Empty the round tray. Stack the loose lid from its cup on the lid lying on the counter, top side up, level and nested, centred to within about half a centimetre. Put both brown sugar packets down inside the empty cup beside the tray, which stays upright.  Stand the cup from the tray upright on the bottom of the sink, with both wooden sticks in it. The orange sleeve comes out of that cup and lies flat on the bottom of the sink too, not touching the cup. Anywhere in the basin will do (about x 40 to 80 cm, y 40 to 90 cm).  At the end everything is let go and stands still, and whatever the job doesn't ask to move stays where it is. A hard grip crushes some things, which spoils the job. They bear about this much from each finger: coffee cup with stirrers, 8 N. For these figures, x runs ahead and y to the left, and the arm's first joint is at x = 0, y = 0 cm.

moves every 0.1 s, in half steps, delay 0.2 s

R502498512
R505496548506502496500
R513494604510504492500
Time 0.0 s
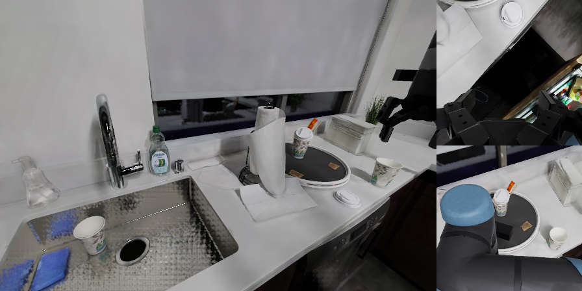C525 R614541344501600498594498465085

R519494670518506486500
R520500736525510481500
R520512794531512477500
R513514742528510483500
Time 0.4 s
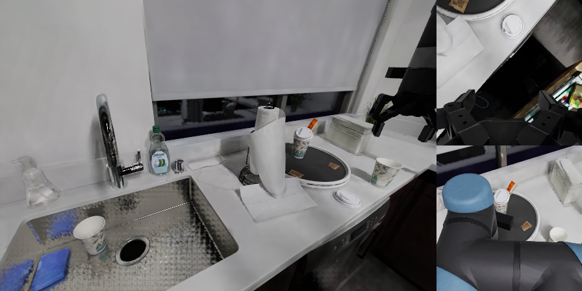C525 R616540355504600502593497463085

R507530772531512481500
R500550796535514481500
R499546738528512485500
R491566766532514483500
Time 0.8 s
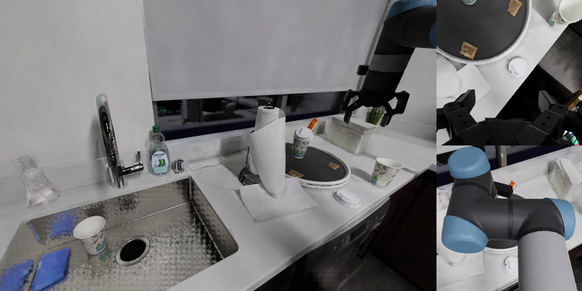C525 R618542387512598514591494458085

R483586775536516485500
R484574719528512487500
R478592727532514487500
R472606719532514489500
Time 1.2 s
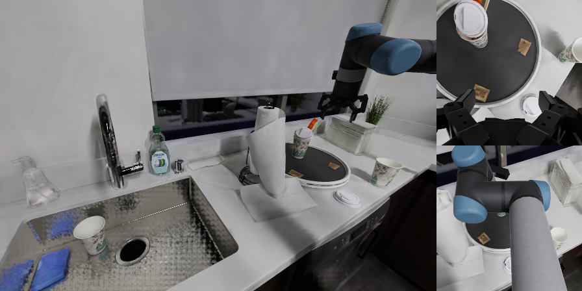C525 R618548419520594526588494452085

R470614711532514489500
R469612685530512491500
R474592641524510493500
R480566591516506496500
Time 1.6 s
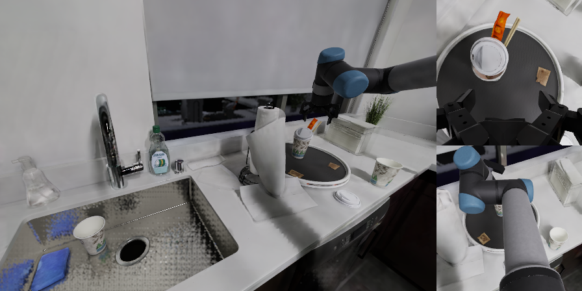C525 R615559445526589537585497447085

R487542552510504498500
R493524526
R494514512
R496510504
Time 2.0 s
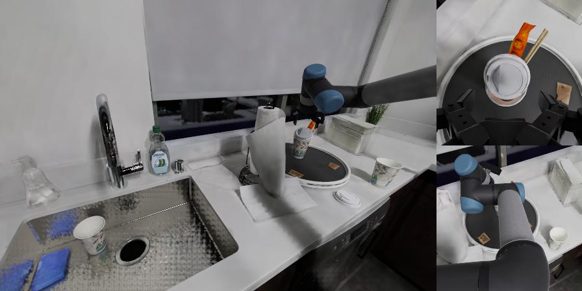C525 R613568459530585543583500444085

R496508502
R498506500
R498504500
hold
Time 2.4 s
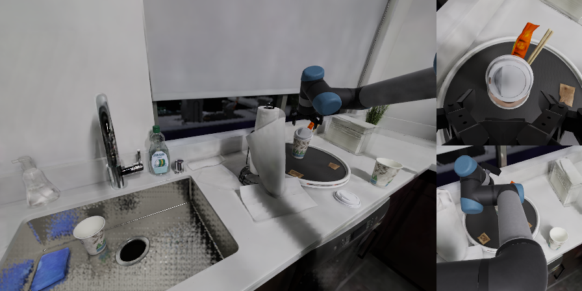C525 R612569460530585544583500444085

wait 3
R512520514500506500500
R531558537498514500500
R543578551500518500500
R539570545500516500500
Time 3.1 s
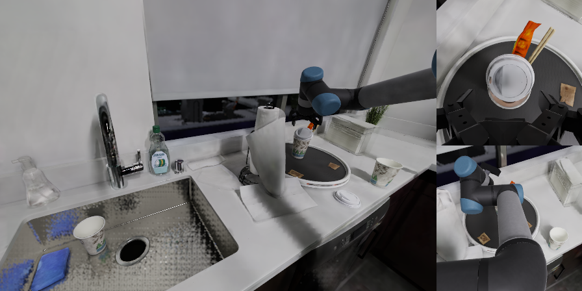C525 R612570460530585544582500443085

R531552533500512500500
R521530519500508500500
R514514510
R510506506
